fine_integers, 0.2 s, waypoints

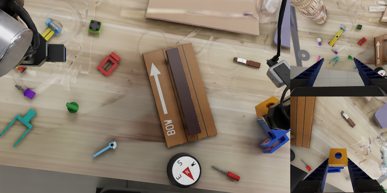R 263 -166 69, 12 7 -99, 59 -81 1, 54. L 291 389 180, 17 2 -98, 11 -99 0, 103. Camera 126 220 847, 17 -10 -98, 9 -99 12
26342,-16570,6937,-29509,-9667,-2083,5397,29093,38925,17975,-31169,-1709,-2734,10340

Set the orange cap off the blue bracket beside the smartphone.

26463,-16191,7874,-28652,-9072,-4975,1323,29078,38924,17964,-31174,-1716,-2730,10340
